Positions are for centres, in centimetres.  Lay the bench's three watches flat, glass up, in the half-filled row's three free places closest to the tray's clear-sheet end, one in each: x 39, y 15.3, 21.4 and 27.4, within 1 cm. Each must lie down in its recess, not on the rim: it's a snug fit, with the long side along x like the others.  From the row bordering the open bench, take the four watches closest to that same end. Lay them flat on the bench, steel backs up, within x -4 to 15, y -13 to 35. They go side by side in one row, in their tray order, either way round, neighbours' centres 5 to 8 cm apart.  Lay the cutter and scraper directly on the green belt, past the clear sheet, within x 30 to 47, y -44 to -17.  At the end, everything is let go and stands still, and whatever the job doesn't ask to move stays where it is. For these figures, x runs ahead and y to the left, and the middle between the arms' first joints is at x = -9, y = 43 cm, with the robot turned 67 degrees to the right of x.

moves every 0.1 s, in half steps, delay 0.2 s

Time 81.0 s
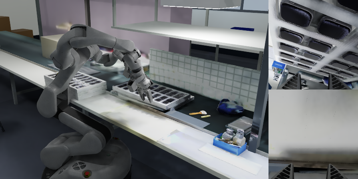C520 R519671664528591532426499567052e429568600 L524663711565557449552516584043e443634830

L479528475524522496500e552452487
L487520490519516498500e536462490
L496508498512510499500e518476495
Le505490498
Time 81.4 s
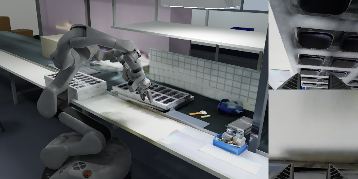C520 R519671664528591532426499567052e429568600 L519670704557565449566502575043e454626827

hold
hold
L496502498
hold
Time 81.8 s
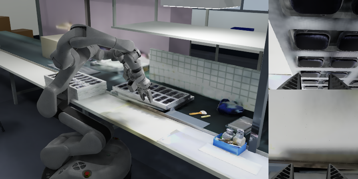C520 R519671664528591532426499567052e429568600 L519670704556565449567500574043e456623827

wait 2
L503506495504500495500
L504512491509500491500
L510504492509498486500
L511500494508498488500
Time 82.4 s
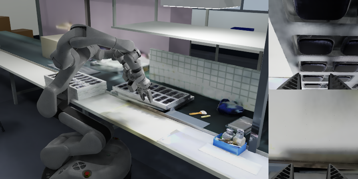C520 R519671664528591532426499567052e429568600 L518673703557566451568496573043e458620826

L508496502503500493500e514514493
L506496507e504554500
L501498503
L499500506
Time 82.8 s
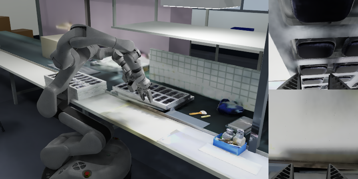C520 R519671664528591532426499567052e429568600 L518674703559565452568492573043e460617825

L500502509
L499504506
L500504509
L501504512
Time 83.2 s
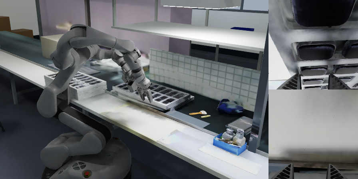C520 R519671664528591532426499567052e429568600 L518674703559565452568492573043e459623825

L502506510
L503506508
L505504509
L505504509
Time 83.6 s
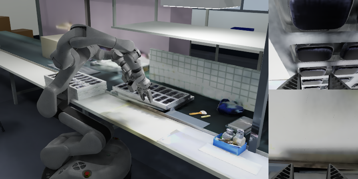C520 R519671664528591532426499567052e429568600 L518674705559565452568492573043e457625826

L506504507
L507500503e505484498
L512496499e512474497
L510496498497498503500
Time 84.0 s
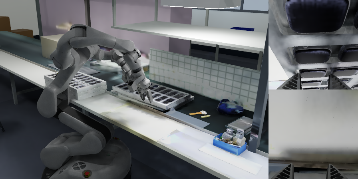C520 R519671664528591532426499567052e429568600 L518675705559565452568492573043e457626826

L506492496490498507500
L497498497489498510500
L496502498492500507500
hold
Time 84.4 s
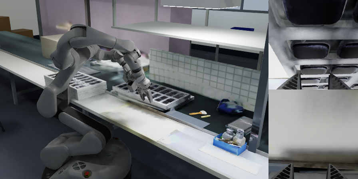C520 R519671664528591532426499567052e429568600 L519674704556565449568499574043e456627826

hold
hold
hold
hold
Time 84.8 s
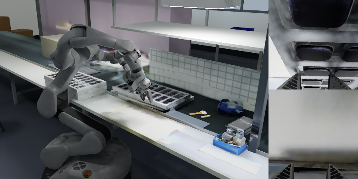C520 R519671664528591532426499567052e429568600 L518674704556565448568500574043e455629826

L502502501
L502504501
L500504500e502492501
L498506499e502490501
L499506502
L499504502
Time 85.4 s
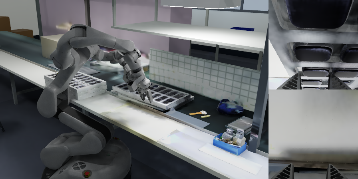C520 R519671664528591532426499567052e429568600 L519675704556565449568500574043e454629827

L499504502
L499504502
L499504502
L501506503
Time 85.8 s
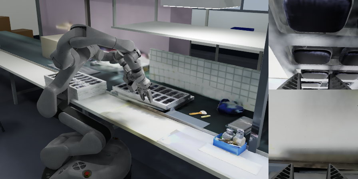C520 R519671664528591532426499567052e429568600 L519676705556565448568501574043e454630827

L501506503
hold
hold
L499502502502500501495
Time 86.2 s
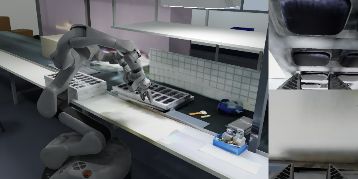C520 R519671664528591532426499567052e429568600 L519676705556565448568501574043e453630827

L499502502502500501495
L499502502502500501492
L499502502500498500495
L499502502500498500495
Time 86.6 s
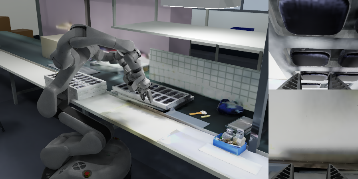C520 R519671664528591532426499567052e429568600 L519676705556565449568500574042e453630827

L498502499500500500506
hold
hold
hold
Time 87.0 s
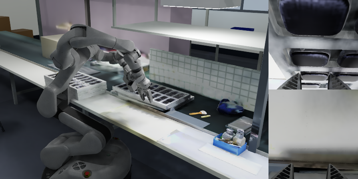C520 R519671664528591532426499567052e429568599 L519676705556565449567500574042e453629827

R500496504506502496500 L498490499
R502494510513504495500 L498478499
R505490513518506495500 L502468501
R505494509512504497500 L506476501
R501496512518506495500 L505478498492494512500
R500496513526508492500 L503474497485490524500
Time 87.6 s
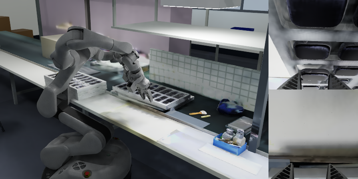C520 R520670666532586539428496569052e424573594 L518672705554566448567502574042e454626827

R502494514528508491500 L515472496481486526500
R505492513529508489500 L512478492479486530500
R505492513529510489500 L512480488478486529500
R505492513528510491500 L515482487478486529500
